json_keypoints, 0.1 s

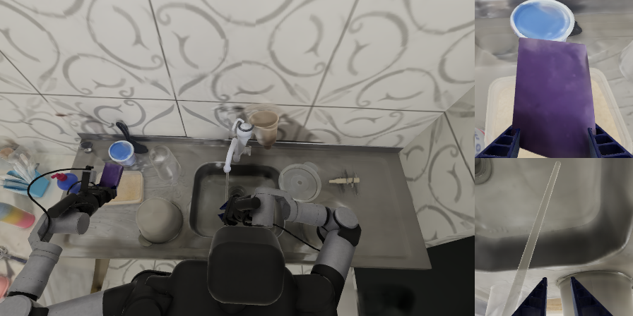R 314 57 89, 17 46 -87, -97 25 -6, 25. L 395 515 134, 77 -2 -64, -2 -100 0, 58. Camera 0 1 1128, 48 0 -88, 4 -100 2
{"right": {"points": [294.0, 2.6, 193.8, 335.9, 51.9, 90.3, 292.7, 63.1, 87.8]}, "left": {"points": [303.2, 517.5, 211.1, 394.1, 476.0, 134.0, 396.0, 554.3, 133.9]}}

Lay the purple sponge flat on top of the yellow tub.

{"right": {"points": [300.1, 0.0, 182.4, 341.1, 45.7, 76.9, 299.2, 59.1, 75.7]}, "left": {"points": [303.1, 517.5, 210.9, 394.2, 478.2, 134.0, 396.0, 552.1, 133.9]}}
